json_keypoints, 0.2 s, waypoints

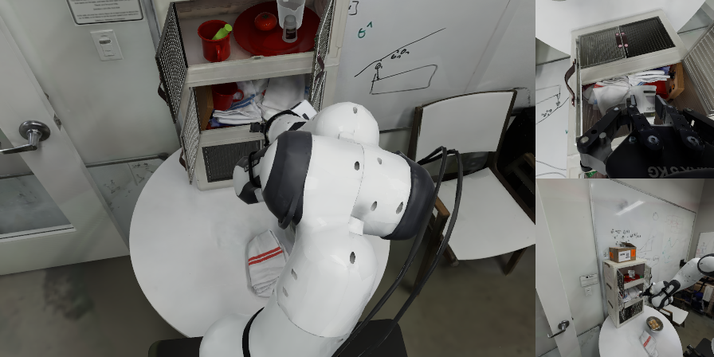R 664 -56 483, 71 10 -70, 6 98 20, 34. Camera -118 18 1389, 56 -5 -83, -9 -100 0
{"arm": {"points": [578.4, -67.6, 566.8, 662.0, -82.3, 477.7, 665.0, -28.9, 488.4]}}

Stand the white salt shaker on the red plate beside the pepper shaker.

{"arm": {"points": [594.1, -49.1, 630.4, 685.6, -57.5, 552.6, 687.2, -37.7, 554.8]}}
